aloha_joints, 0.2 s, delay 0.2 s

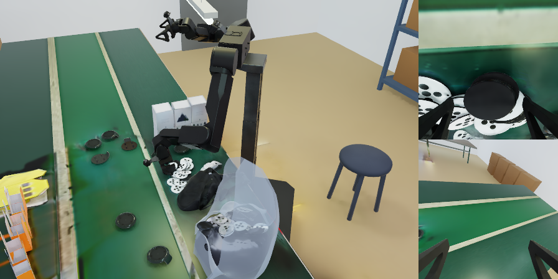R joints -63 46 59 -129 -19 -48 81, 581 -202 530, 96 0 -29, 9 -95 30, 99. L joints 1 -47 -29 91 72 49 -70, 357 370 29, -17 -17 -97, 55 -83 5, 86. Torso joints 20. Base. Camera -201 1735 1205, 20 -80 -56, -97 -25 0
[0.022, -0.819, -0.513, 1.590, 1.262, 0.863, -1.217, 0.86, -1.101, 0.794, 1.035, -2.251, -0.335, -0.845, 1.408, 0.99, 0.020, 0.000, 0.000, 0.000]

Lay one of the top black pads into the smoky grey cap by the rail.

[0.013, -0.818, -0.501, 1.590, 1.271, 0.852, -1.210, 0.81, -1.101, 0.794, 1.035, -2.251, -0.335, -0.845, 1.408, 0.99, 0.020, 0.000, 0.000, 0.000]
